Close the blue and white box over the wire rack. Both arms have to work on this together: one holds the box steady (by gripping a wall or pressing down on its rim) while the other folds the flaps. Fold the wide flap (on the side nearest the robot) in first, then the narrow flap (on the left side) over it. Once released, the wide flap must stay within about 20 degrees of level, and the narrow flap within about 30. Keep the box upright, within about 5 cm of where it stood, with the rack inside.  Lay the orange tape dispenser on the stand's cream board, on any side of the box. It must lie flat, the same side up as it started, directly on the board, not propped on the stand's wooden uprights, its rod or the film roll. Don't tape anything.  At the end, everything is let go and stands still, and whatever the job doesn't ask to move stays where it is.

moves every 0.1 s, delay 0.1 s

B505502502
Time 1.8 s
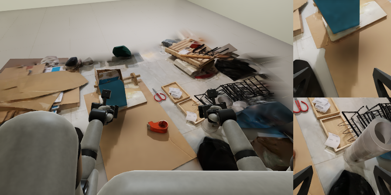C546 R588659383515566574598478500089e576605266 L443660383487567573598520499089e455604267

L500502498 B509504507
R501498501 L500502498 B514506510
B517508511
B517508512
B518508512
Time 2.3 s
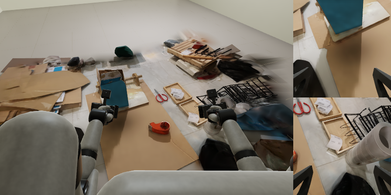C546 R588659383515566574598478500089e576605266 L443660383487567573598520499089e455604267

B517508512
B518508512
B518508512
B518508512
B518508512
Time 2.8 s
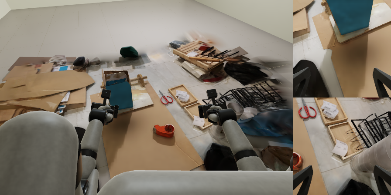C546 R588659383515566574598478500089e576605266 L443659383487567573598520499089e455604267

B517508511
B517508511
B517508511
B518508512
B518508512
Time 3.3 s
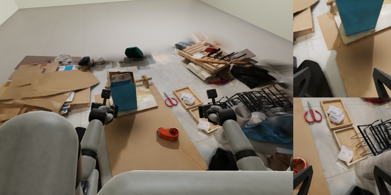C546 R588659383515566574598478500089e576605266 L443660383487567573598520499089e455604267

B518508512
B518508512
B518508512
B517508512
B517508512
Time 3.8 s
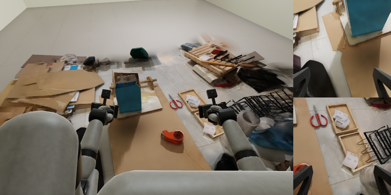C546 R588658383515566574598478500089e576605266 L443660383487567573598520499089e455604267

B517508512
B518508512
B518508512
B518508512
B518508511
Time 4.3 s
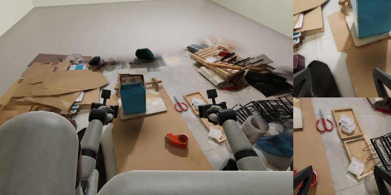C546 R588658383515566574598478500089e576605266 L443660383487567573598520499089e455604267

B518508511
B518508512
B518508512
B517508512
B517508512
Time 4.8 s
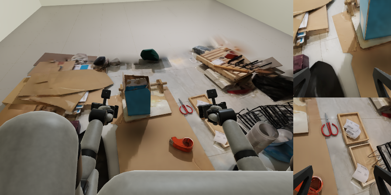C546 R588658383515566574598478500089e576605266 L443660383487567573598520499089e455604267

B517508512
B518508512
B518508512
B518508512
B518508512
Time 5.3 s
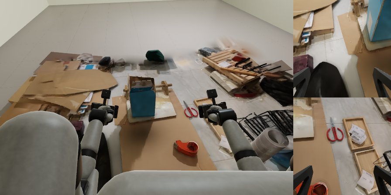C546 R588658383515566574598478500089e576605266 L443660383487567573598520499089e455604267

B518508512
B518508511
B518508511
B518508512
B517508512
